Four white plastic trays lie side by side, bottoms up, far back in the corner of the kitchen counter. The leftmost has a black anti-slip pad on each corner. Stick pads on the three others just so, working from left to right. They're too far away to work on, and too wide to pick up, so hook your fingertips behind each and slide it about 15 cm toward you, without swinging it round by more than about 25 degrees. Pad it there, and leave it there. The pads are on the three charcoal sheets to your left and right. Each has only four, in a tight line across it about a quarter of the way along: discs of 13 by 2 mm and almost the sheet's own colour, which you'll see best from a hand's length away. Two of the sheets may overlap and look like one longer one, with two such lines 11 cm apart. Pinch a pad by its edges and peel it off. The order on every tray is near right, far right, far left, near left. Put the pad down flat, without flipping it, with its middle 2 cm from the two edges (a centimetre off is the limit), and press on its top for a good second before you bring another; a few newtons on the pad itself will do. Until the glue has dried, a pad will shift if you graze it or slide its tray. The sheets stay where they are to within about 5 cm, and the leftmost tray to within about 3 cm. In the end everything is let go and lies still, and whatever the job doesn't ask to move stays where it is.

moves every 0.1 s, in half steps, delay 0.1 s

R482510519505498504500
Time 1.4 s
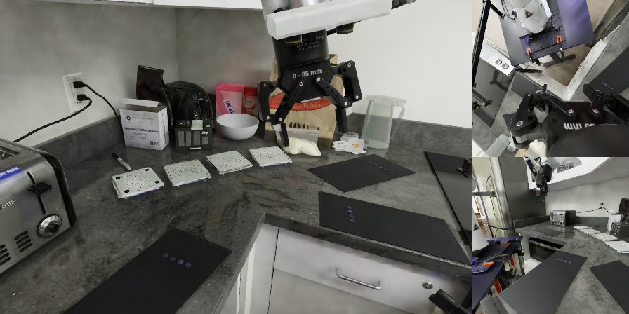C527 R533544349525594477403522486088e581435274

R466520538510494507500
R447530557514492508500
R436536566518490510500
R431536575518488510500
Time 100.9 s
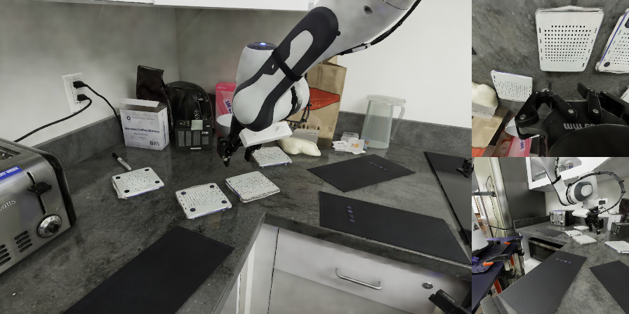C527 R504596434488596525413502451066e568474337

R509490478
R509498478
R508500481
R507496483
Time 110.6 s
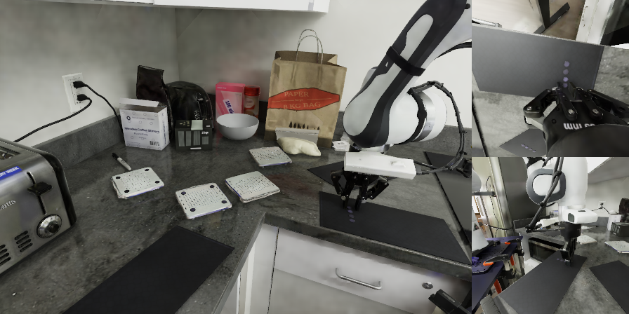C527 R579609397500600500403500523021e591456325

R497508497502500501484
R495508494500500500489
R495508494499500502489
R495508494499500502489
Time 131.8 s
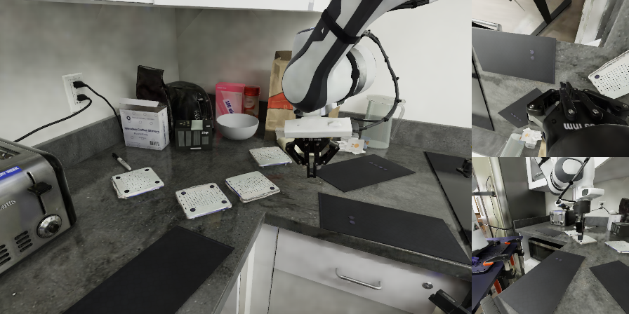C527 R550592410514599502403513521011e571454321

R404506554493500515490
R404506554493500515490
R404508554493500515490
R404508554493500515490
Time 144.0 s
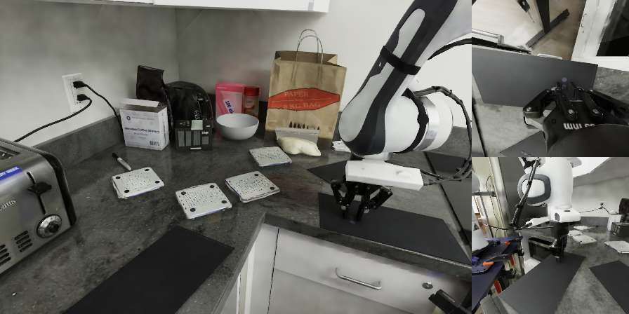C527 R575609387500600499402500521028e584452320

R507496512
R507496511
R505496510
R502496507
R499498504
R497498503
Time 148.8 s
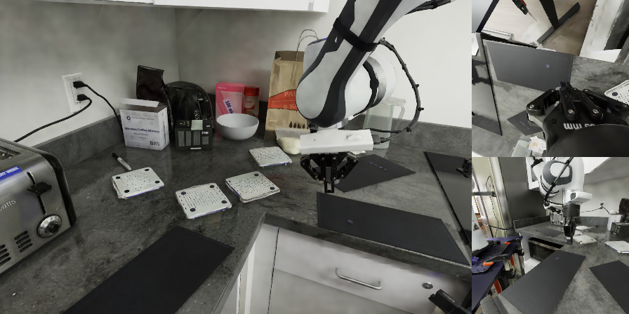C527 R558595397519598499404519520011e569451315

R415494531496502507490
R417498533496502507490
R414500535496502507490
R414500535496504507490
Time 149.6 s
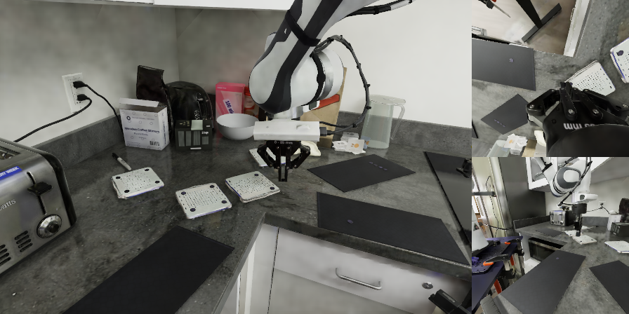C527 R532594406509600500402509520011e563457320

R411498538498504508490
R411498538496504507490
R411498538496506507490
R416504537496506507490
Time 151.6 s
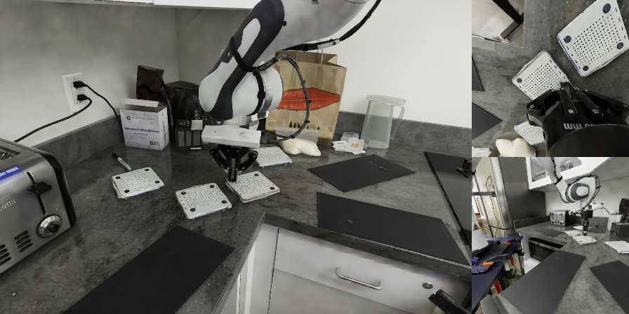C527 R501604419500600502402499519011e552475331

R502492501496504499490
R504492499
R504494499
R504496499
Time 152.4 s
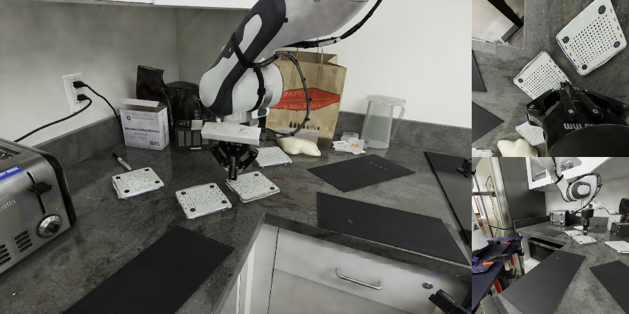C527 R501603419499600500402499522011e553475331

hold
hold
hold
hold
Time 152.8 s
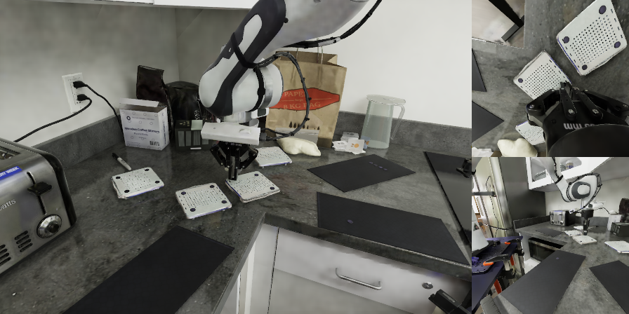C527 R502603419500600500402500521011e553475331

hold
R504504501
R507508504
R507510504
R507510504
R505508506
R503506505
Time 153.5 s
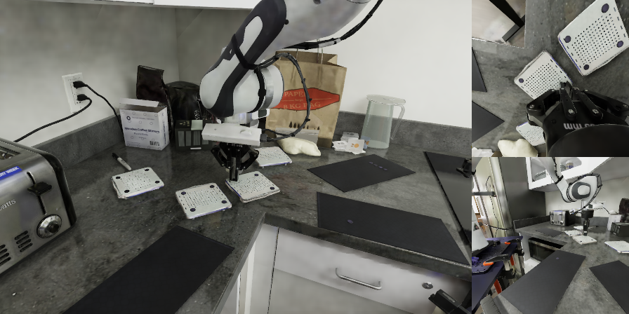C527 R502604419500600500402500521011e553476332

R501504504
R500502506
R498502506
R498502506
R499502504
hold
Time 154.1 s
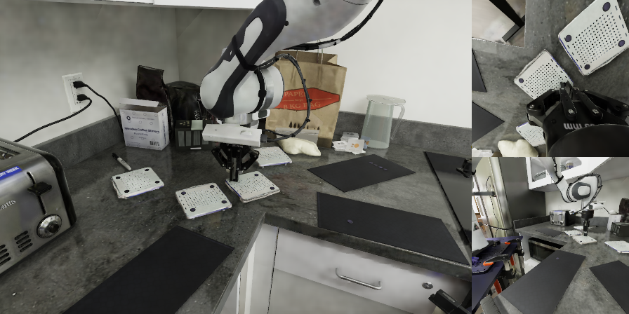C527 R502604420500600500402500522011e553476332

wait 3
R499502502
R499504502
R499504502502500501514
R499502502502500501510
R502500501500500500510
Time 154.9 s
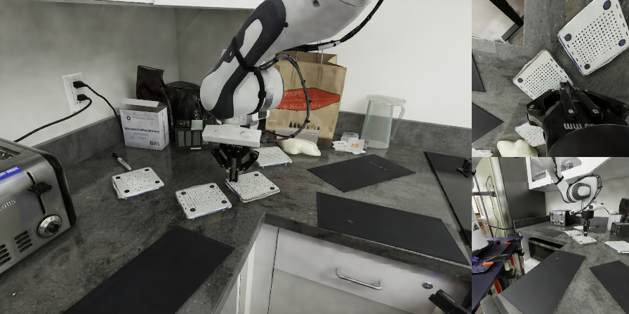C527 R502604420500600500402500521015e553476332

R502496499
R502488499
R502478499
R501478498
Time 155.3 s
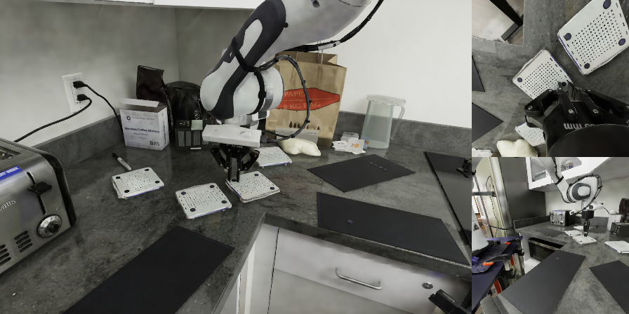C527 R502604420500600501402500521021e553476332

R504480495
R505484489498500499479
R505486483498500499479
R505490483498500499482
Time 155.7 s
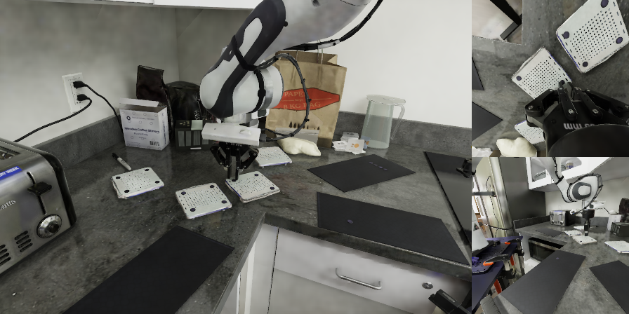C527 R502603421499600501402499521008e553476332

R505492483498500499492
R505498483
R505502483
R505508483
R505512483
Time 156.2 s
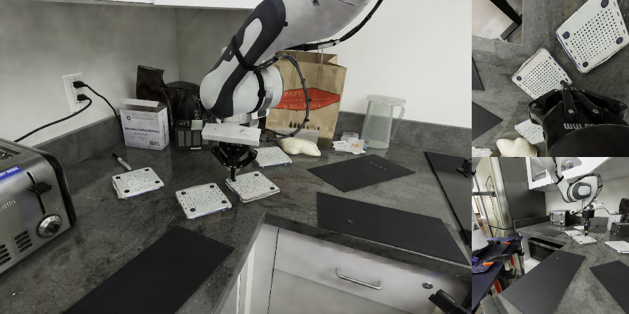C527 R502604421500600501402499521000e553476332

R505516485
R504520487
R504520487
R504520487
R504520487
R504520487
R504520487
R504520487
R504520487
R504520487
R504520487
R504520487
R504520487
R504520487
R504520487
R504520487
R504520487
R504520487
R504520487
R504520487
R504520487
R504502487
R504484487
R519456479
R536430471
R561428458498500499514
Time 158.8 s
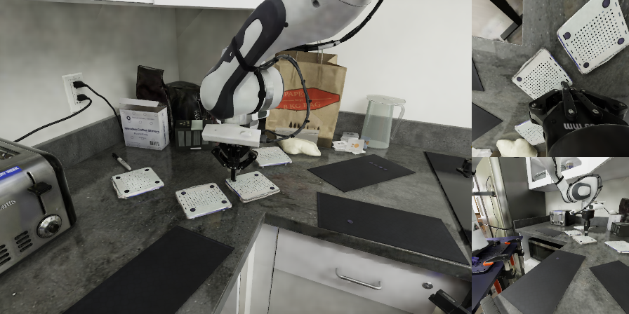C527 R502603421500600501402499521000e554474331

R583434446498500499508
R599448434498500499505
R578464442
R577472438498500499509
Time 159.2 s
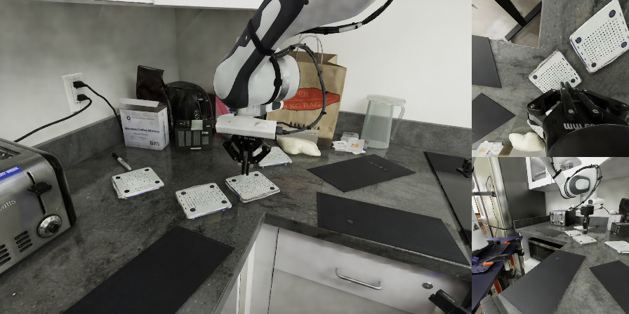C527 R513597417500600501402500521008e559467328

R578476436500500500509
R587478434499500502506
R569478444
R574476443499500502508
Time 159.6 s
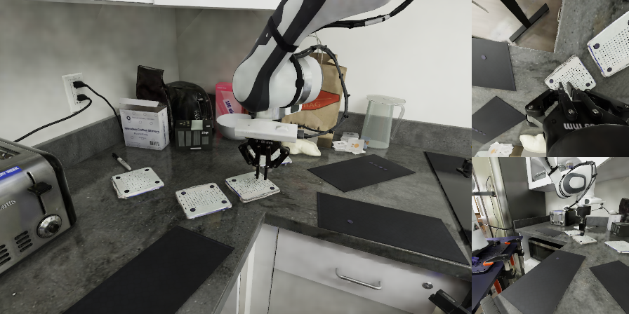C527 R524598411500600500402500521016e563461325

R574474441499500502509
R584474436499500502508
R564474446
R569474444
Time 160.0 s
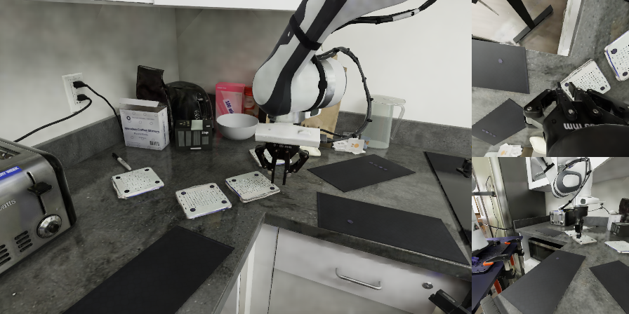C527 R534597406501600500402501521025e567457322

R572474442
R582476437
R564476446
R569476446
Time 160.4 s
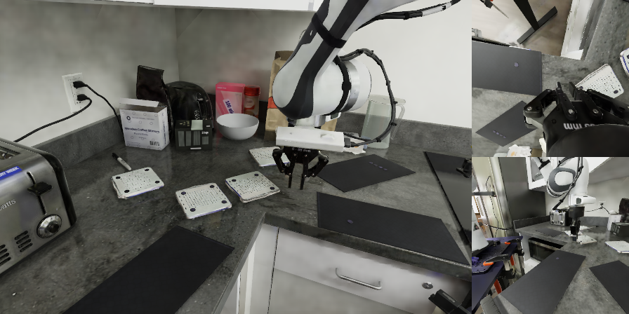C527 R543597401501600500402501521025e571453319

R569476444
R579478438
R561478450
R566478447
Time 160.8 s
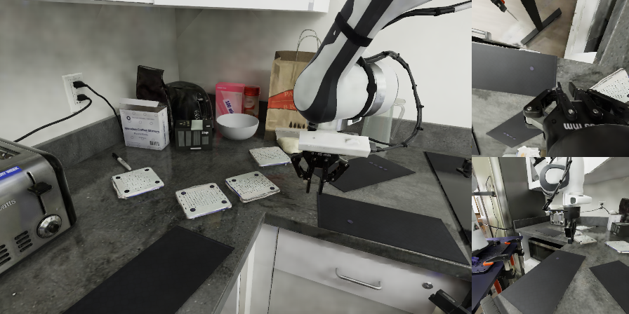C527 R555597395501600500402501520025e575450316

R569480446
R579482440
R559482451
R554498454
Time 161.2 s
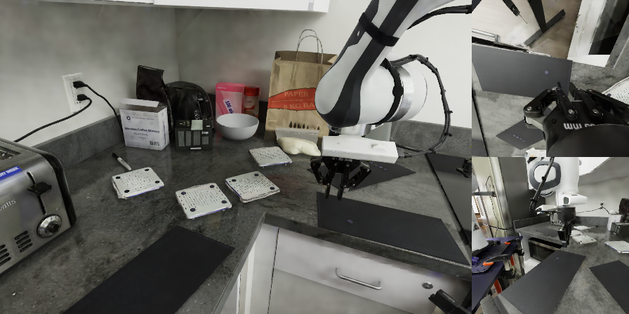C527 R564598391501600500402501520025e579448313

R542512458
R539522460
R538524465
R529518473
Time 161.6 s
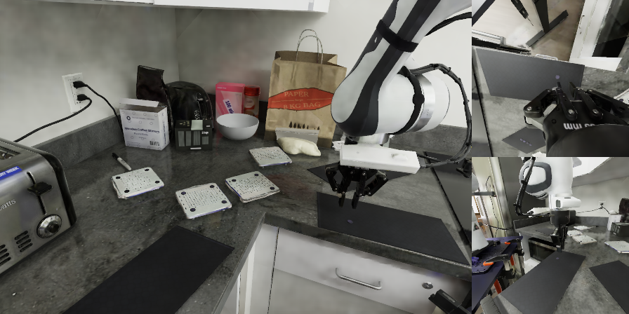C527 R572601385501600500402501520025e581447313

R518520482
R510520488
R503520490
R502518492
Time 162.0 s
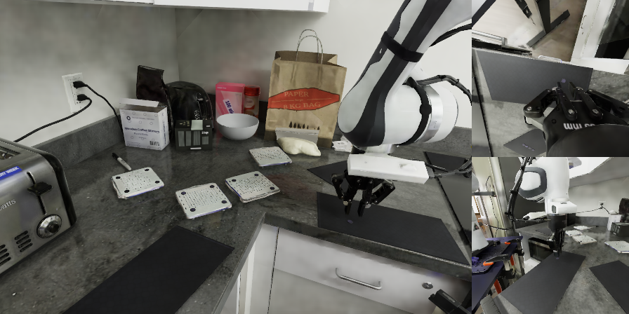C527 R574605384501600500402500520025e582448315

R502518494
R502516494
R501516496
R501510498
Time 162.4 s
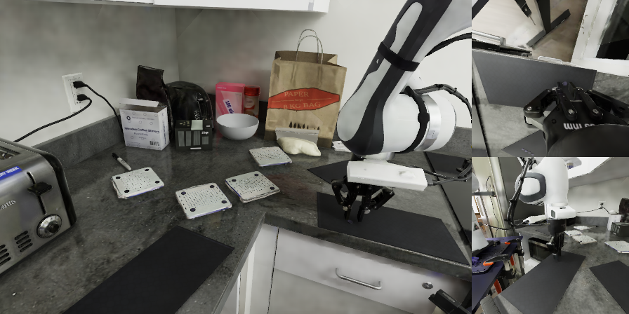C527 R574608383501600500402501520025e581450317

R501504498
hold
R499496502
R499494502
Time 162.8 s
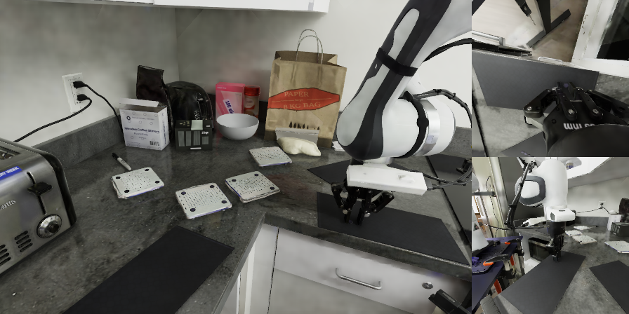C527 R574609383501600500402501520025e581451318

R499494502
R499496502
R498496501
R498496501
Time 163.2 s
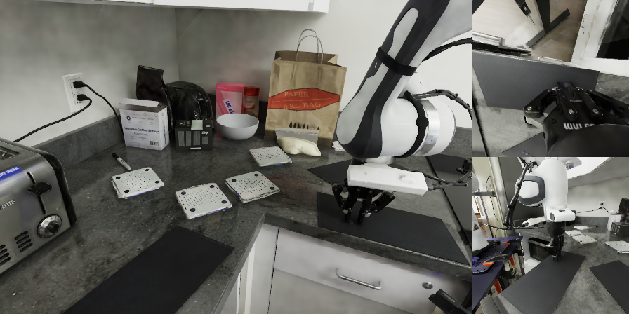C527 R575609383500600500402500521025e581451318

R496496499
R498496499
R499496498
R501496498
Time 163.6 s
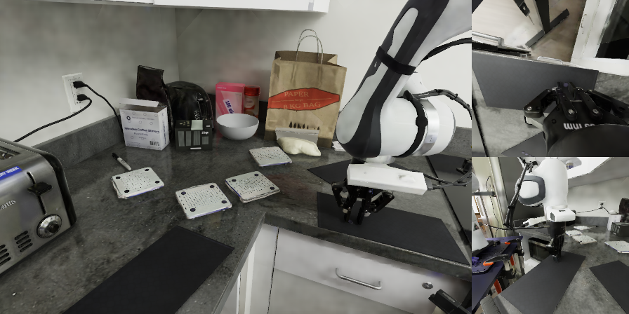C527 R574609383499600500402499521025e581451318

R501496498
R496502501
R491508501
R491514501
R493518502
R496518501
R498516501
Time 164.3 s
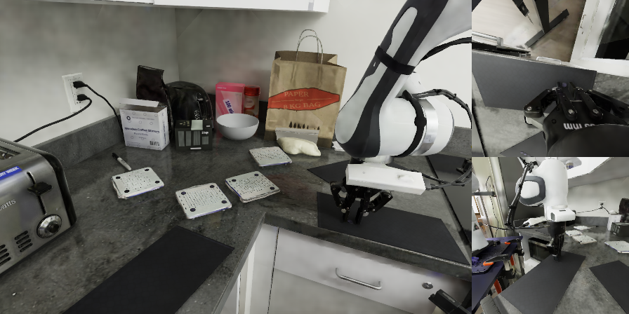C527 R573609383499600500402499521025e581451318

R499516502501502498475
R499514504501502498475
R499514502501502498478
R499514502501502498488
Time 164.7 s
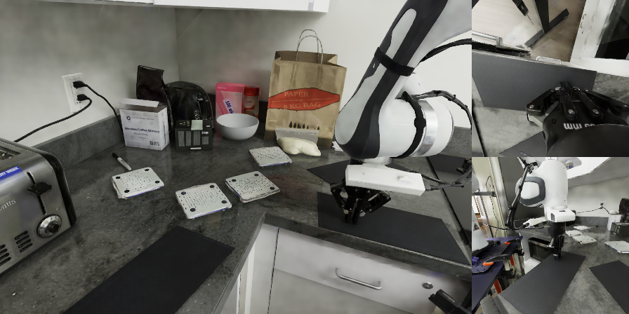C527 R573609383499600501402499521011e581451318

R499514502500502500489
R498514501500502500489
R499514502500502500489
R499514502
R499514502
R499514502
R499514502
R499508502497502495490
R502500501497502491490
R506498502495500482490
R508494502495500475490
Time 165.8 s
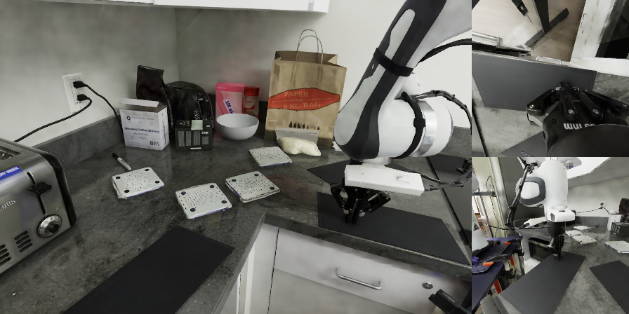C527 R573609384501600501402501522011e579451318

R508494500492500470490
R508492500491500468490
R508492500489502467490
R510490501490502465490
